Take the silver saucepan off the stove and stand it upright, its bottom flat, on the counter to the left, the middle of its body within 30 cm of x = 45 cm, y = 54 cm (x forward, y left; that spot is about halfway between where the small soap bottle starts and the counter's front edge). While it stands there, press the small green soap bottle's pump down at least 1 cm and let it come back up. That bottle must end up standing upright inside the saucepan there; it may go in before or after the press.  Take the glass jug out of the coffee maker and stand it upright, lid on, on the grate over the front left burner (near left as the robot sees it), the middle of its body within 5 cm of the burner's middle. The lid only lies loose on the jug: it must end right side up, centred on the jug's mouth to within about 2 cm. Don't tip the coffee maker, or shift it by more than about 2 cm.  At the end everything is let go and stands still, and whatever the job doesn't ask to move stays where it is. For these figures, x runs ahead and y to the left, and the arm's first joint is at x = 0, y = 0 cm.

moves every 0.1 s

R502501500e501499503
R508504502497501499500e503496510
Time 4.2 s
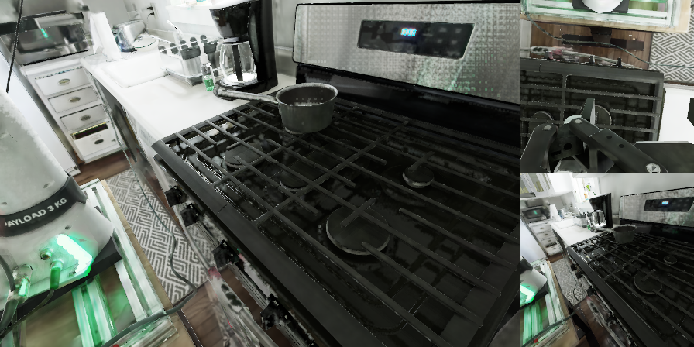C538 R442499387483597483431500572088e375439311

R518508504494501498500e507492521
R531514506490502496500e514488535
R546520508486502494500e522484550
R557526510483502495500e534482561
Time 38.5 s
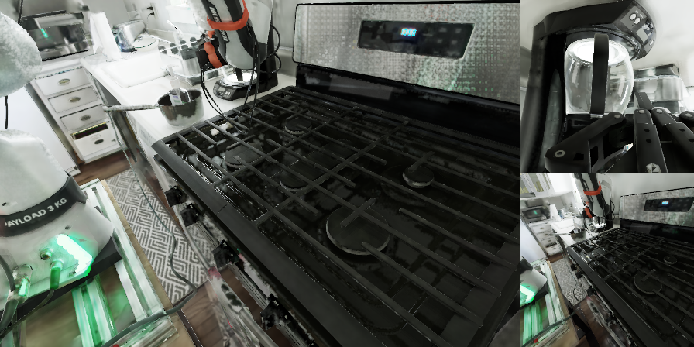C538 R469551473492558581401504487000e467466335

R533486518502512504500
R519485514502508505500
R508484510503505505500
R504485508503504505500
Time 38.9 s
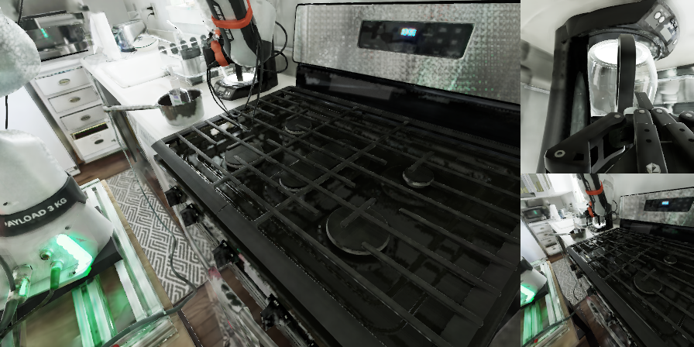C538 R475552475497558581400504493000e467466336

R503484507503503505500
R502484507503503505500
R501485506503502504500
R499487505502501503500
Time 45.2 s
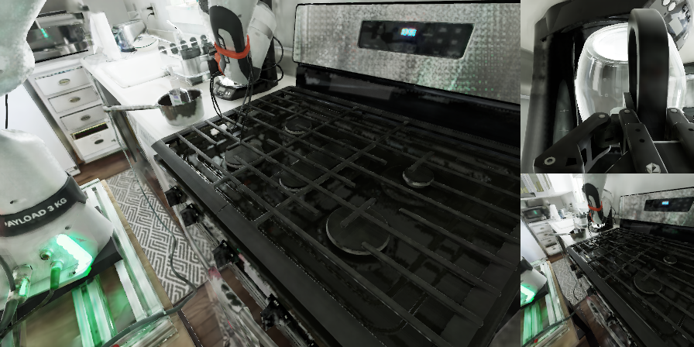C538 R472561490495555583400501493021e474481344

R476497457500496502490
R474494459500496502490e501494459
R472489460501496501490
R474485466501496501490
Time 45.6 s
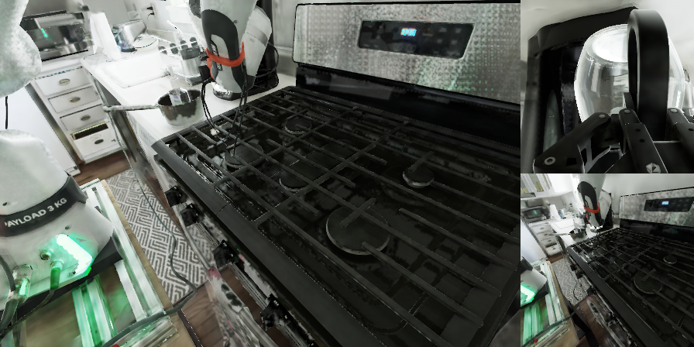C538 R466561477491556583401500490021e475480333

R478482472501496500490e492484474
R485483484501496500490
R491484494501497499490
R494485500
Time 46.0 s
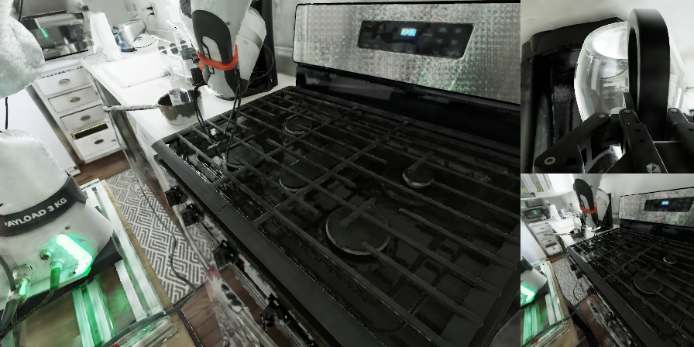C538 R462560471490556582401499488021e474479327

R495486503
R496486503
R497486503
R497487503
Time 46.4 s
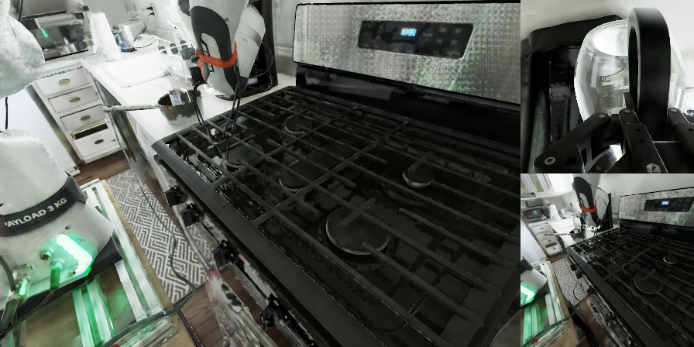C538 R462558471489556582401500487021e473477327

R498489503
R499493502
R501496502
R501498502
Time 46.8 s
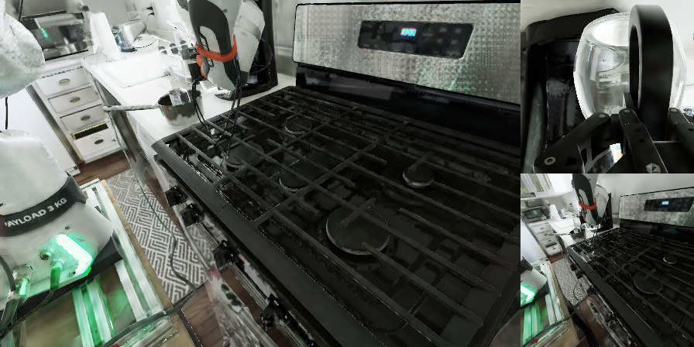C538 R461556471489555583401501486021e472475327

R502500502
R502500503
R502500503
R502501503
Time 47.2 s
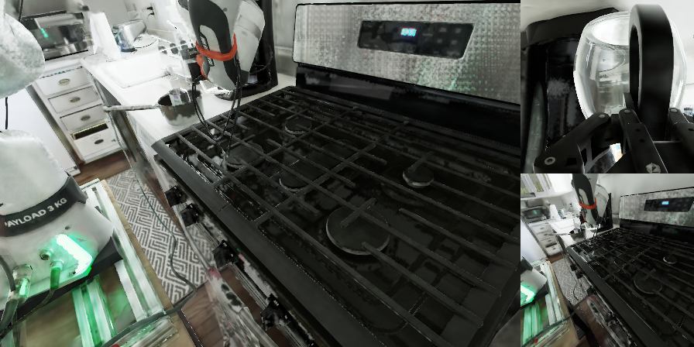C538 R461556471489555583401500486021e472475327

R501501503
R500501502
R500502502
R500502501
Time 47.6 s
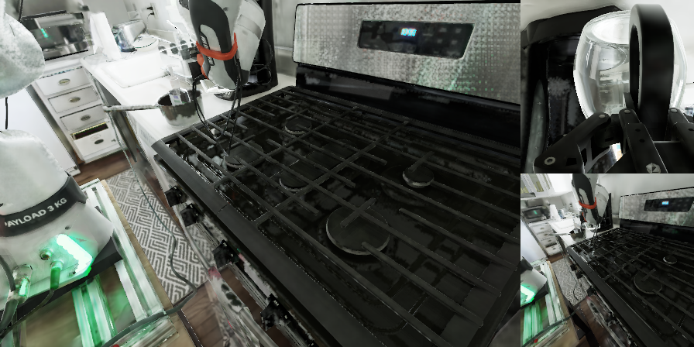C538 R461556471489555583401500486021e472475328

R500502500
R500503500
R500503500
R500503500503500501490
R500503501506500501490
R500502502508500501490
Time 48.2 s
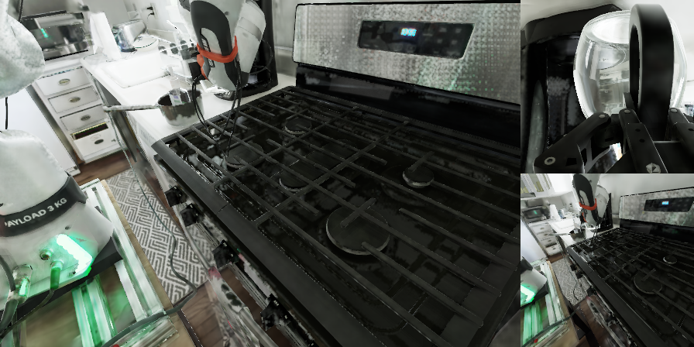C538 R461556472488554583401498486021e474478327

R500502501511500500490
R501500502512500499490
R502499503513501499490
R502497504512501499490
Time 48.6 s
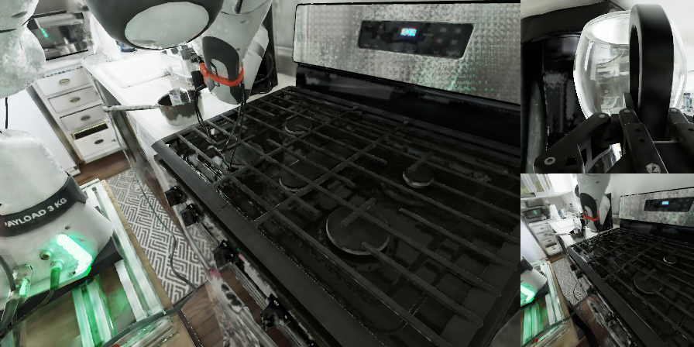C538 R461558472486547587401497485021e478489322

R502494504511501499490
R502492504509501498490
R502490503507501497490
R502489503505501496490
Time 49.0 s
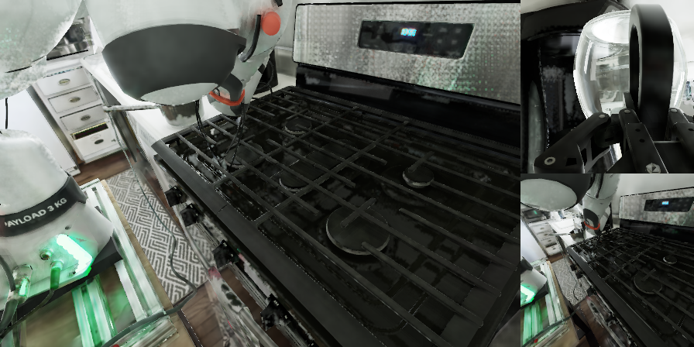C538 R460559472485542590401496485021e480499319

R503488502504501495490
R503489501503501495490
R502490499503501496490
R501493498502501498490
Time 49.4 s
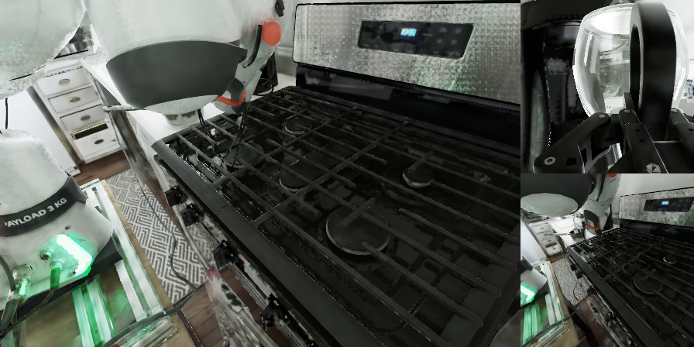C538 R462556474487540591401499486021e480501318

R498497497
R497500497
R496502498
R497502499
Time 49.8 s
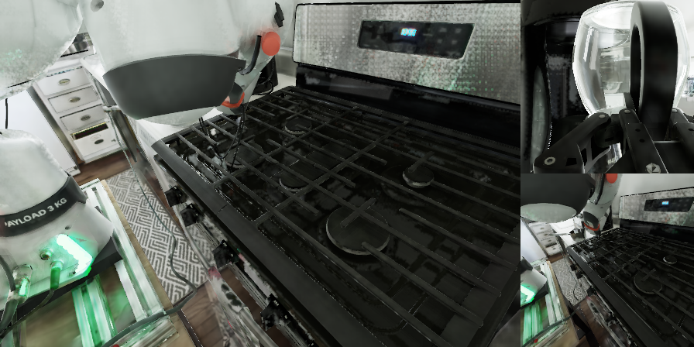C538 R461556473488539591401500487021e480502316

R498502500
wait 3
R500503499496499499490
R500506498492499499490
R501508497488499498490
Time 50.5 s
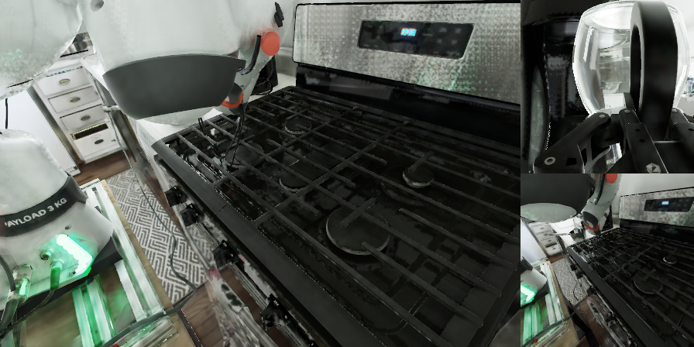C538 R461556473488539591401500487021e480501316

R501510495485500498490
R501513493482499497490
R502516490481499497490
R504518491481501498490
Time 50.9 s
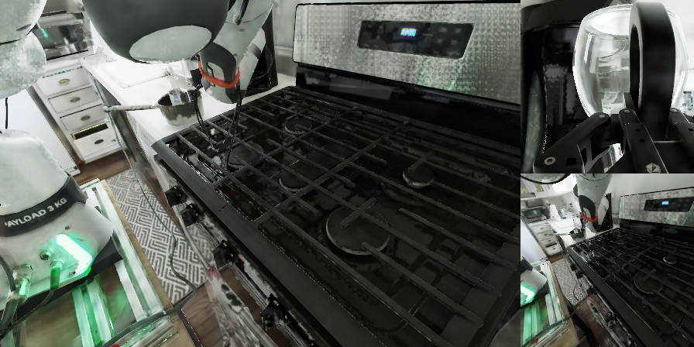C538 R461555473488546588401500486021e478490321

R507518494482502498490
R510515500486504499490
R513513505490505499490
R516512508493506500490
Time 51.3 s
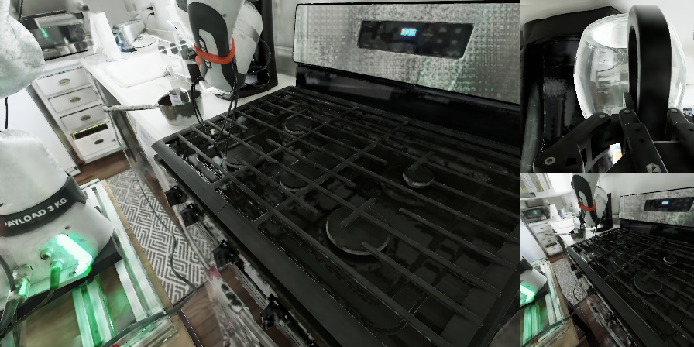C538 R460557472489555583401501486021e473477327

R518512510496507500490
R518513508496506500490
R517512507497505501490
R515510506497504501490
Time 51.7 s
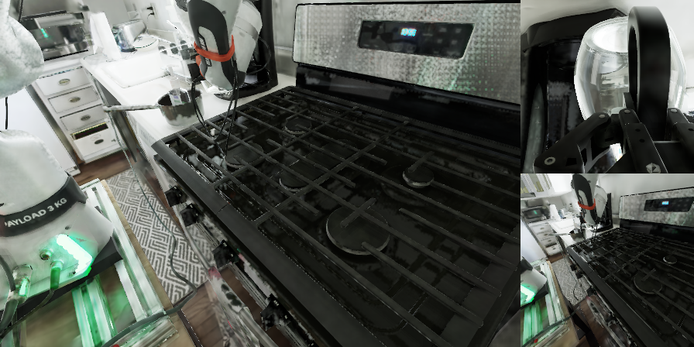C538 R461558473491556582401501488021e473476329

R514509505497504501490
R513508505497504501490
R513507505498504501490
R511506505498503501490
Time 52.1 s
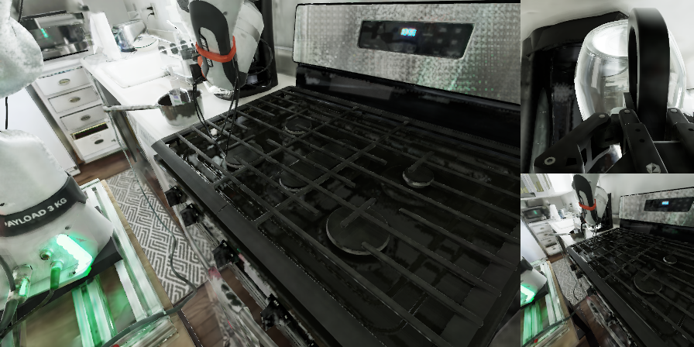C538 R463559474492557582401500490021e473476330

R508504503
R505502501
hold
R500499498
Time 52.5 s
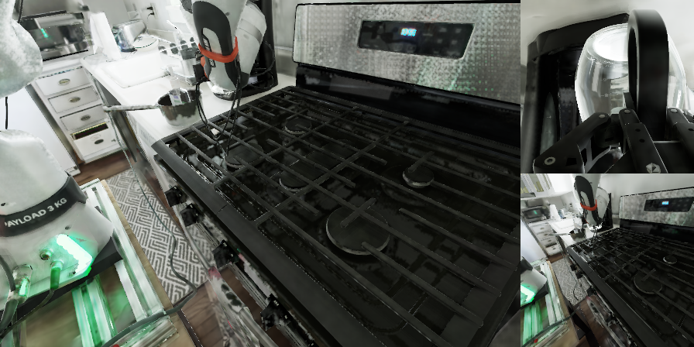C538 R465560475493558581400500491021e473477331

R499498497
R499498497
R499498497
R498498497
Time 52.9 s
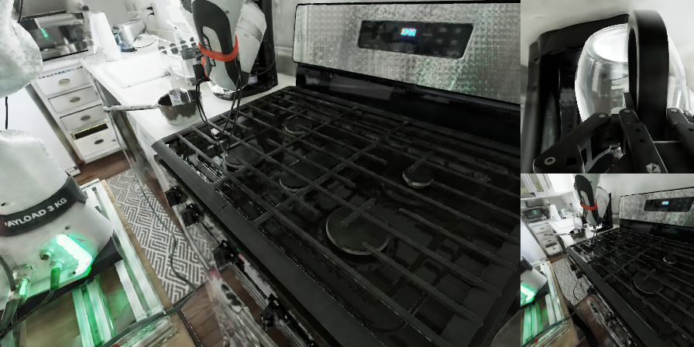C538 R465560475493558581400500492021e473476332

R498498498
R497498498
R496499498
R496499499
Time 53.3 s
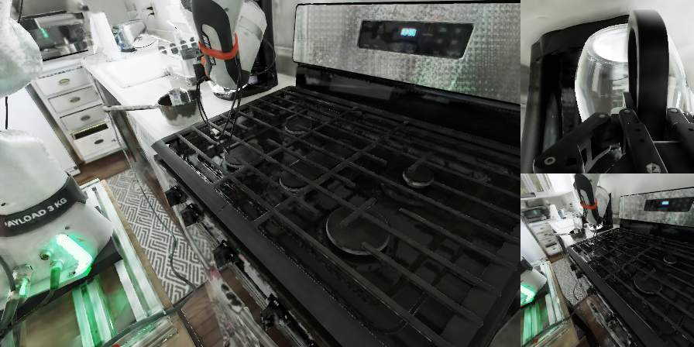C538 R465560475494558581400501492021e473475332

R496499499
R496499499
R496499499
R497499499
hold
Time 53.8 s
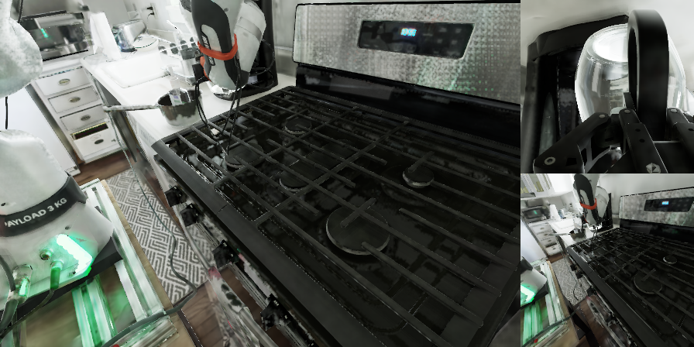C538 R464560475493558581400500491021e473475332

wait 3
R504499506
R507499512501501500490
R510499518
R513499523502501499490
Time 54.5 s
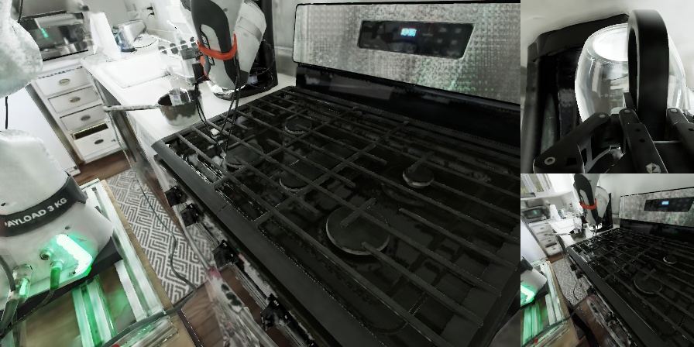C538 R465560475493558581400499492021e473475332

R515499528e506513520
R515500530503500499490
R515501531503500499490
R514502530504500498490
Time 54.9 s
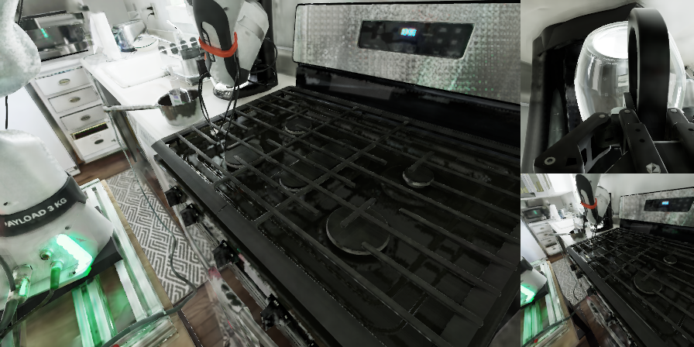C538 R468559480494558581400499494021e473476336

R512505526503499499490
R510507523503499499490e508520517
R508507518503499499490
R506507515502499499490
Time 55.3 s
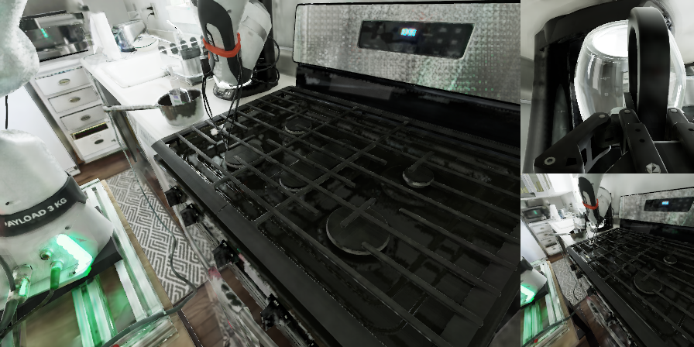C538 R470559484495557582400499494021e473478339

R505507512
R505507510
R504507510
R504507510
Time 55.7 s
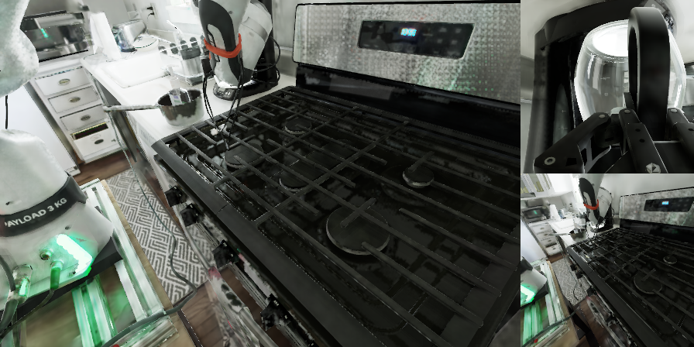C538 R470559485495557582400499495021e474478340

R503506509
R502506506
R501505503
R500503500
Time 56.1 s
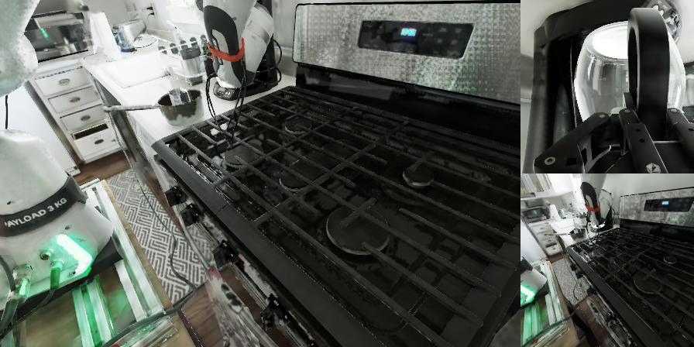C538 R471560487494556583400499494021e475481341

R500502499
R499501498
R499501498
R499501498
R499501498
R499501498
R499501498
R499501498
R499501498
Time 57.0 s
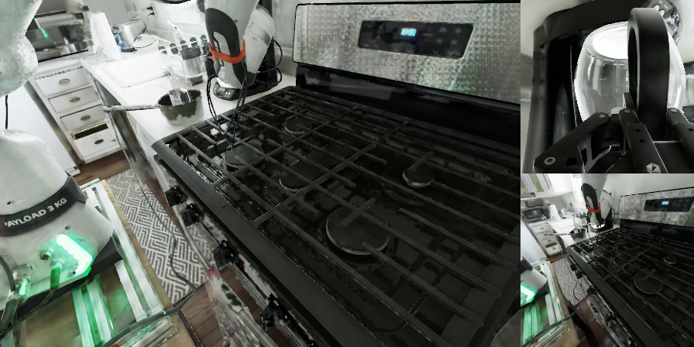C538 R471560487494555583400499493021e475482341

R499501498500500499528
R499501498500500499528
R499501498499500499528
R500500498499501501519
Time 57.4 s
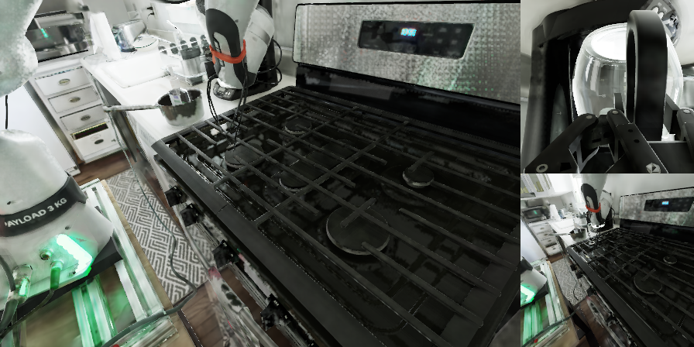C538 R470561487494555583400501492043e475482341

R501497501504501501509
R502495503508501501500
R502493506512502502500
R502491507516502504500
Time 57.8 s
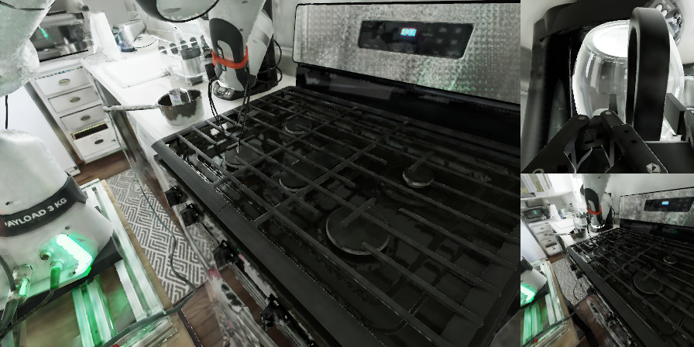C538 R470560488495552585400504491049e477487338

R502491508516502506500
R502491508516502507500
R502491507512502506500
R503491507509502504500
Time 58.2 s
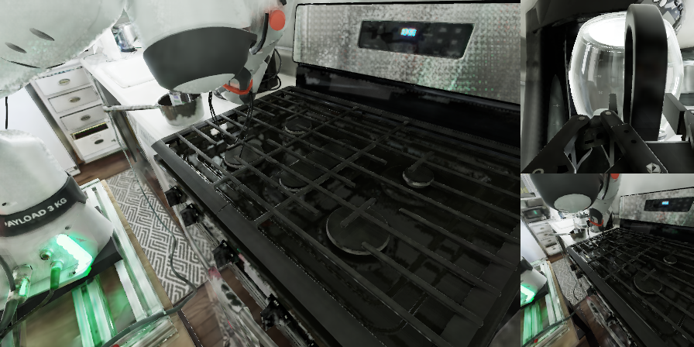C538 R469560488493543590400501492049e481502332

R505491506506501502500
R505490505504501501500
R507491504503501500500
R507491504503501500500
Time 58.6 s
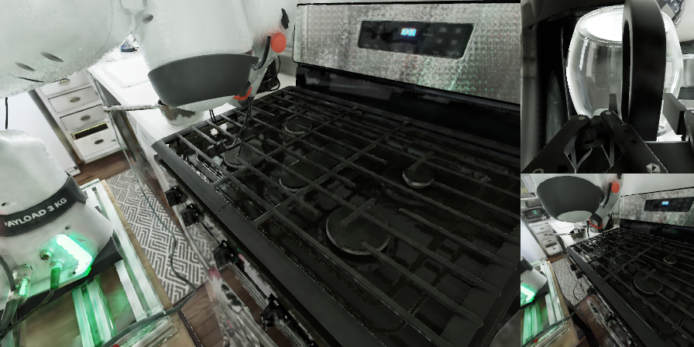C538 R469559489493540591400500492049e482506331

R507494503
R504498501
hold
hold
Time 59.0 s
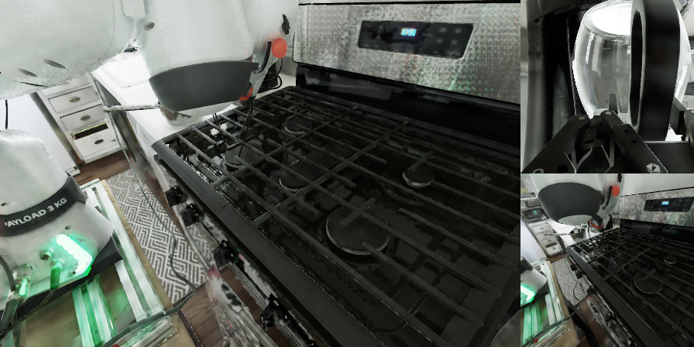C538 R471558490494538592400500493049e482508330

hold
hold
hold
hold
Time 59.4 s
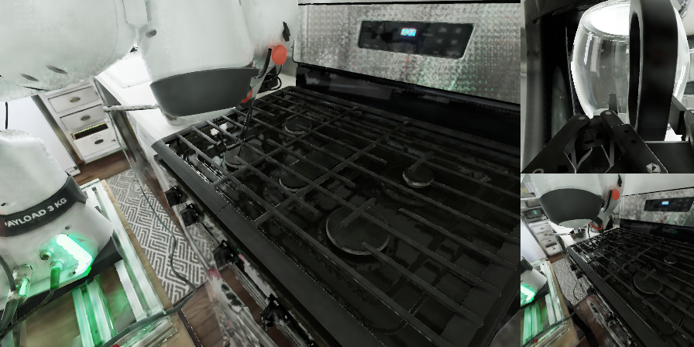C538 R471558490493538592400500493049e482509330

hold
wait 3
R501500501499500500460
R502499503499500500460
R501499503499500500460
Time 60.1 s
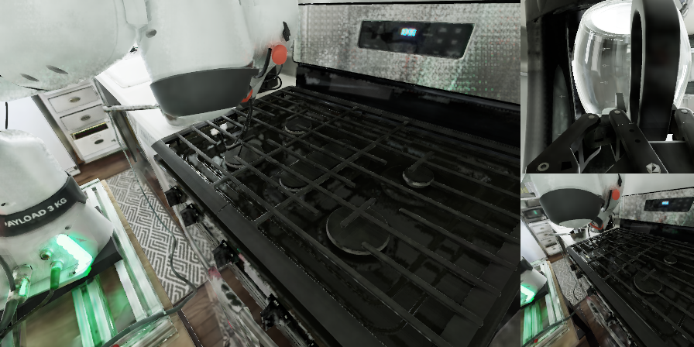C538 R471558490494538592400500493031e482509330

R500499503499500500465
R499499503499500500475
R499500502499500500479
R499500502499500500479
R499499502499500500479
R498497501
R497495500
R492495491499498500490
R486495483
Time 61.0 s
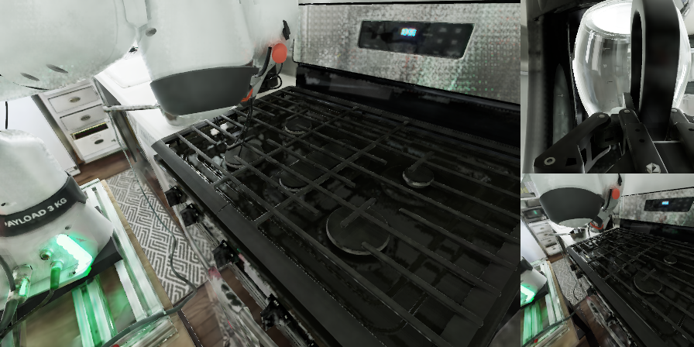C538 R471558490494538592400501493022e482508330

R481495475499496500490
R477495468499495501490
R478491464499495500490
R478486463500495500490
